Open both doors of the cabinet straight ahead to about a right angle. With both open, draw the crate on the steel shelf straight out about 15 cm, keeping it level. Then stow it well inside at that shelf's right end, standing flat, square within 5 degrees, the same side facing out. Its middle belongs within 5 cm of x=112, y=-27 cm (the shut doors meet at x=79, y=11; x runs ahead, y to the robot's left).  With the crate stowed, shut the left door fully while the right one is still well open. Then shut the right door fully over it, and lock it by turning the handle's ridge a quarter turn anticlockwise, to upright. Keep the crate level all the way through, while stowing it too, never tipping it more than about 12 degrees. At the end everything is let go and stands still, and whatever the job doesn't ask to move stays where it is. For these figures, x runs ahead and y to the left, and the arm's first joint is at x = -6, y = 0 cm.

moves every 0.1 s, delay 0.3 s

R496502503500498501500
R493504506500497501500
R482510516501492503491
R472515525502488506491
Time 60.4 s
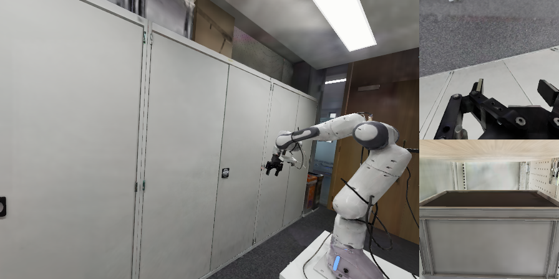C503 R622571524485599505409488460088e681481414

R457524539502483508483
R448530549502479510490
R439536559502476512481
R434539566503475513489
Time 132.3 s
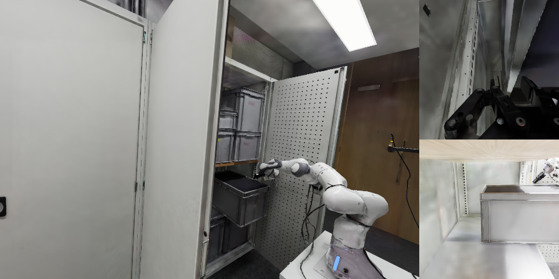C503 R636619653466573560413500451041e672554501

R501498501
R501497502
R503491498
R503485495
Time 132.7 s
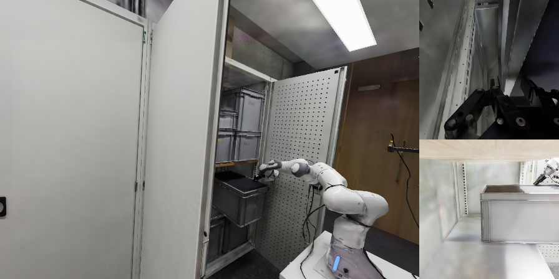C503 R635623650466575557414500449041e672554501

R505474484
R505466474500499500500
R503467453499498498505
R501473435498496497505
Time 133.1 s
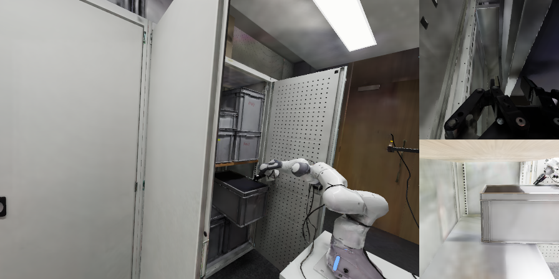C503 R636622650466575557414500449041e673552501

R499480412496495495511
R499488393494493494507
R498498376492492492512
R496512360489491491507
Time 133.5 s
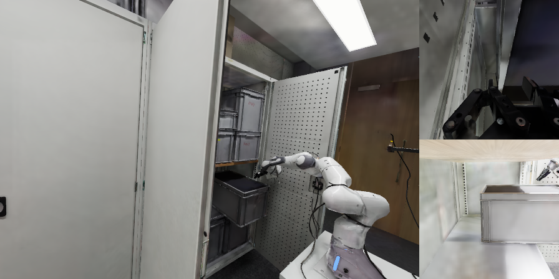C503 R636612644465575557416501446047e678537497

R493530350487491491512
R492540346487492490506
R492555355489495491508
R493556373492498492500
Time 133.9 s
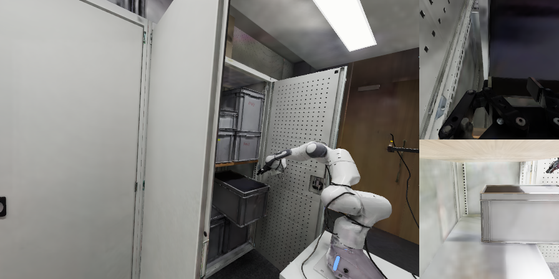C503 R635599624464576554420504440061e684514485

R491560402496501495500
R488563425498504497500
R483569442499506499500
R479574453500507500500
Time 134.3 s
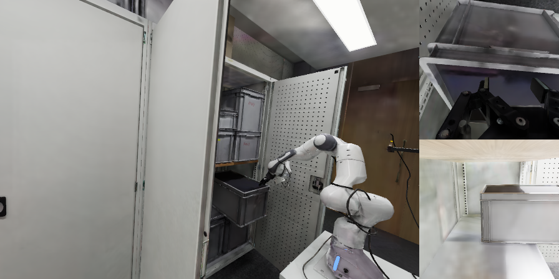C503 R629616585466585540425501433070e684501473

R475577460500508502500
R473580464500508502500
R472576475500508503500
R471572485501508502500
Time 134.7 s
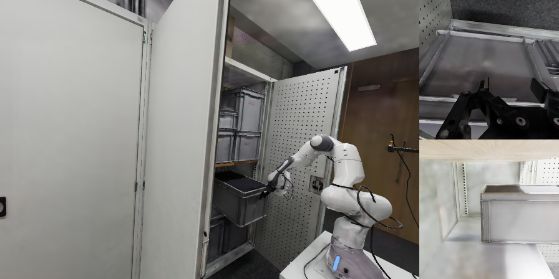C503 R624637564468588536425500434070e679503476

R467561507503508502500
R463553526506508502500
R460545541507508503500
R459541547508508503500
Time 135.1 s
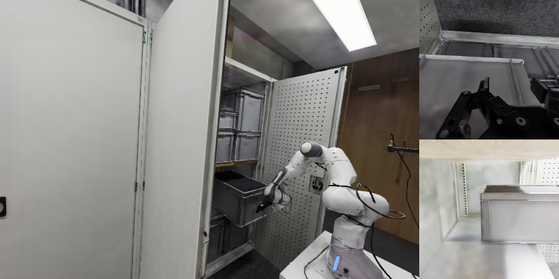C503 R616660552469589534423497436070e672517487

R467532543507507502500
R475525537507507502500
R485515527506506502500
R492507520505506501500
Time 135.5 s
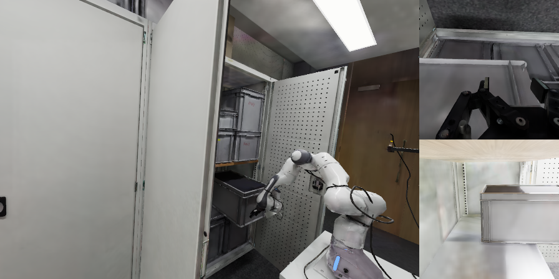C503 R606673558469588537421498438070e662531494

R497503515504505501500
R499500512503505501500
R499499510503504501500
R499499508503504501500
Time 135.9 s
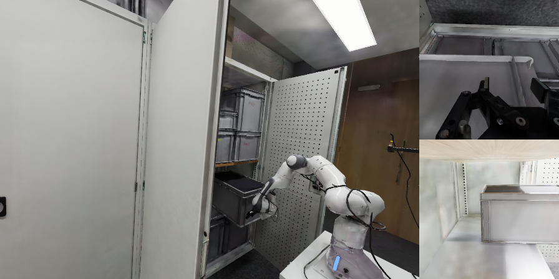C503 R601679564469586540420499440070e658538496

R499499506503504501500
R499500503502503500500
R499501501
hold
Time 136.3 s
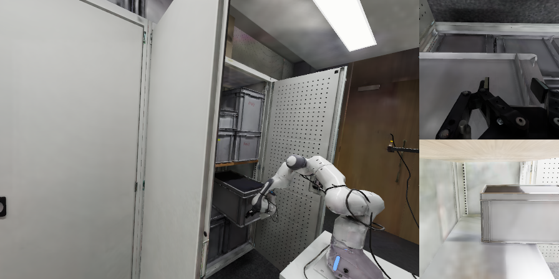C503 R601678566469586542419500441070e657539496

hold
hold
hold
hold
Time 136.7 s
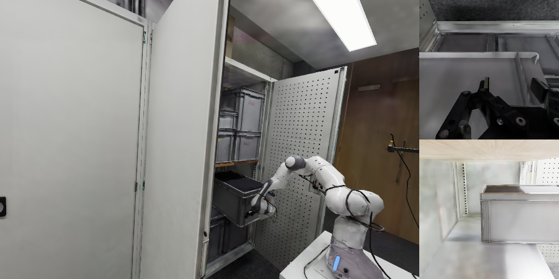C503 R600679566470585544418500443070e655540496

hold
hold
R499498501
R499498503
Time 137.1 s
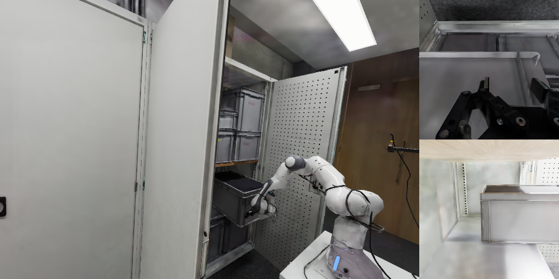C503 R601679567471585544418501443070e655540496

R498496508500499501500
R497495511501499501500
R496494514
R495494515501499502500
R495495516
R494495517501499502500
R493493522
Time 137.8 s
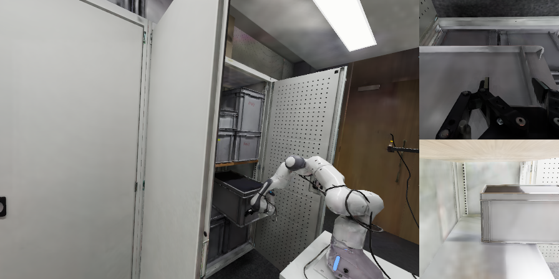C503 R600677570470584546417501444070e655540496

R491491526502499503500
R491489530502499503500
R490488532503499503500
R490488532503499503500
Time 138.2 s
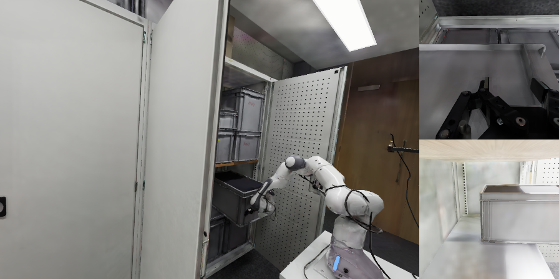C503 R600676571470584546417501444070e655540496

R490488532503498503500
R490489532503498503500
R490488532503498503500
R489488532503498503500
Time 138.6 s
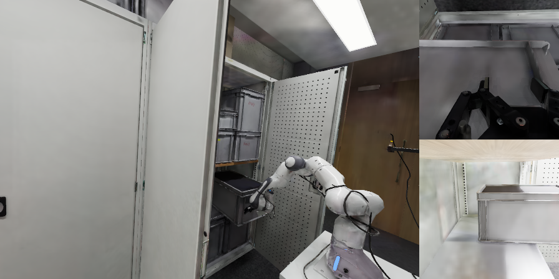C503 R599674576469583547417501445070e656541496

R488488531503498503500
R488488531503498503500
R488487531504498503500
R488487531504498503500
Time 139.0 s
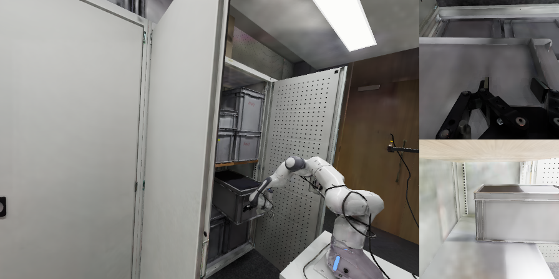C503 R599673581468581549417501445070e656542497

R488487531503498503500
R488487531503498503500
R488487531503498503500
R488487531503498503500
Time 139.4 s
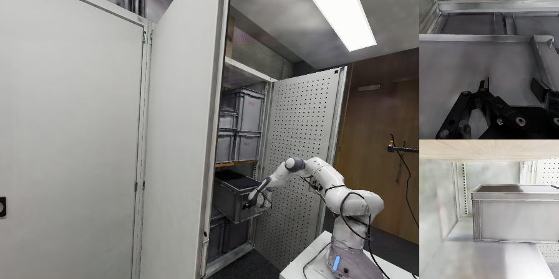C503 R597671586468580551416501445070e656543497

R488488530503498503500
R488488530503498503500
R488488530503498503500
R488487530503498503500
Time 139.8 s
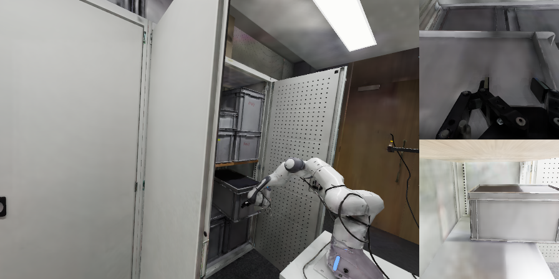C503 R596669591467579552416501445070e656544497

R488487530503498503500
R487486530504498503500
R487486530504498503500
R487486530503498503500
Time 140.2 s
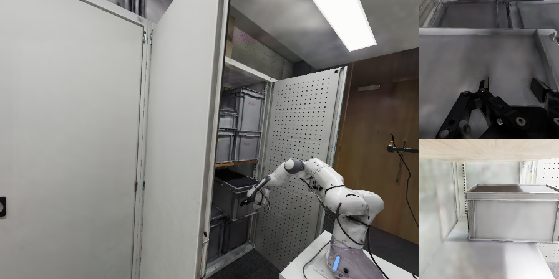C503 R595667596466577553416501445070e656546498

R487487530503498503500
R487487530503498503500
R487487530503498503500
R487487529504498503500
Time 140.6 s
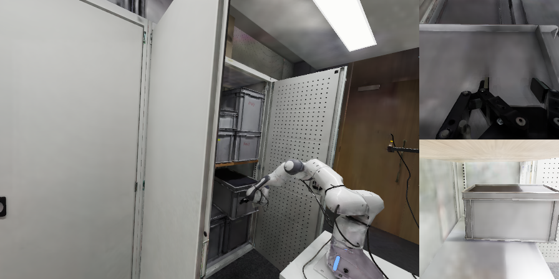C503 R594665601465576555416501445070e656548498

R487487529503498503500
R488487529503498502500
R488487529503498502500
R488487529504498502500
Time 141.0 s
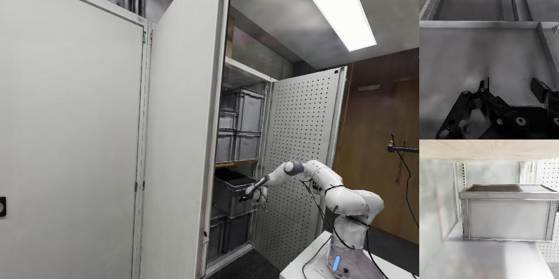C503 R593663606464574556416500445070e656550498

R488487529504498502500
R488488528504498502500
R488488528503498502500
R488489528503498502500
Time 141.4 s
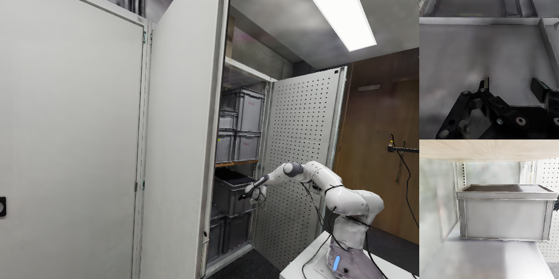C503 R592661611463573558416500445070e655553499

R488488528503498502500
R488488528504498502500
R488488528504498502500
R489488528504498502500
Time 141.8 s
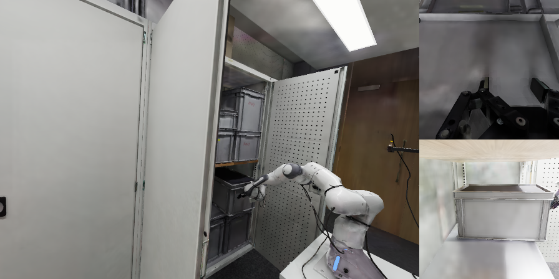C503 R591659616462571559416500445070e655556499

R489488528504498502500
R489487528503498502500
R490488527503498502500
R490488527503499502500
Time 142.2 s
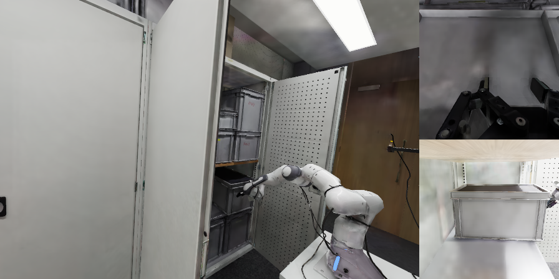C503 R589657622461569560416500445070e654559499

R490488527504499502500
R491489526504499502500
R491489525504499502500
R493490524503499502500
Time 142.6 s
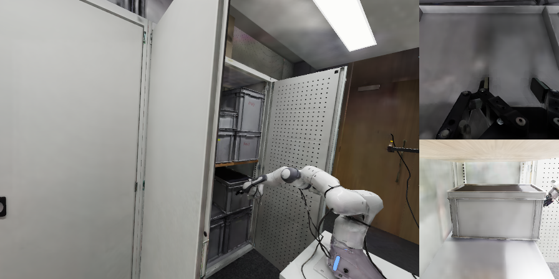C503 R588655627459568561417500445070e653564498

R493490523503499501500
R494491520503499501500
R495491518503499501500
R497493514
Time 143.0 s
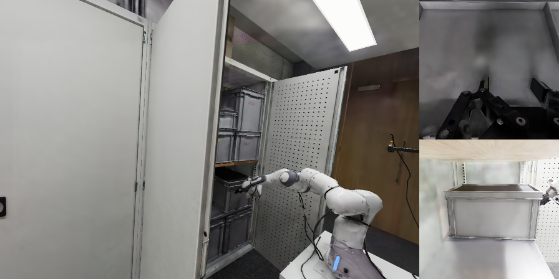C503 R586653631458566562417499445070e651570497

R498494511
R499495508
R499495506
R500496505
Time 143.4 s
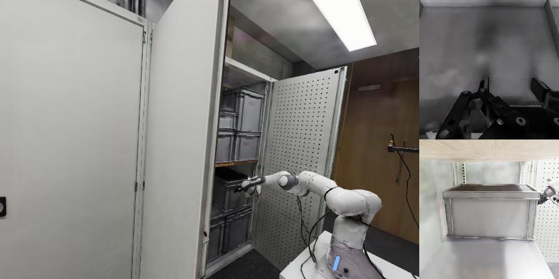C503 R585652635458565563417499445070e649575496

R500496505
R500496505
R500496504
R500497503
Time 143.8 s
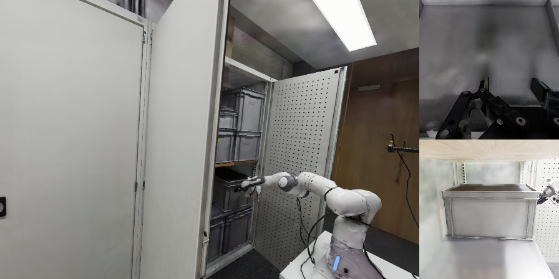C503 R585652635458564564417500445070e649577496

R500497502
R500498501
R500498501
hold
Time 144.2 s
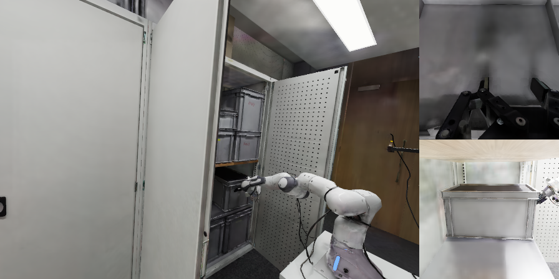C503 R585651636457564564417500444070e649578495

hold
hold
hold
hold
